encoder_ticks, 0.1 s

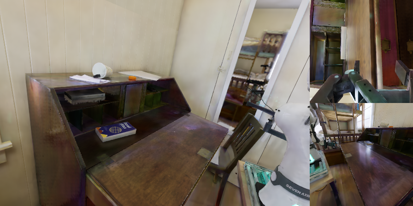R joints 70 47 3 -121 -64 93 76, 323 263 -26, 71 -68 -17, -20 5 -98, 61. Camera 349 594 448, 32 -89 -33, -91 -39 16
2842,2584,2077,666,1317,3102,2912,61

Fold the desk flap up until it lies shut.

2826,2590,2064,672,1299,3117,2906,61
